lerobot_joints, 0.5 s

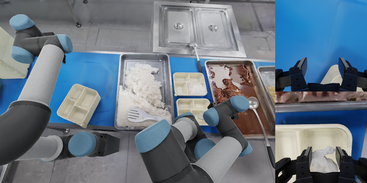R joints -242 -125 155 -120 -90 26, 210 -418 74, 0 0 -100, -100 -5 0, 39. L joints -168 -88 104 -106 -90 1, 453 540 242, 0 0 -100, 18 -98 0, 53. Camera 6 37 944, 37 1 -93, 6 -100 1
{"right_j1.pos": -241.8, "right_j2.pos": -125.2, "right_j3.pos": 155.0, "right_j4.pos": -119.5, "right_j5.pos": -90.1, "right_j6.pos": 25.7, "right_grip.pos": 46, "left_j1.pos": -168.4, "left_j2.pos": -88.5, "left_j3.pos": 104.0, "left_j4.pos": -105.7, "left_j5.pos": -90.0, "left_j6.pos": 1.4, "left_grip.pos": 62}

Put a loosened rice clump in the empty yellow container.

{"right_j1.pos": -241.3, "right_j2.pos": -118.2, "right_j3.pos": 159.0, "right_j4.pos": -130.6, "right_j5.pos": -90.1, "right_j6.pos": 26.1, "right_grip.pos": 0, "left_j1.pos": -168.4, "left_j2.pos": -88.5, "left_j3.pos": 104.0, "left_j4.pos": -105.7, "left_j5.pos": -90.0, "left_j6.pos": 1.4, "left_grip.pos": 62}
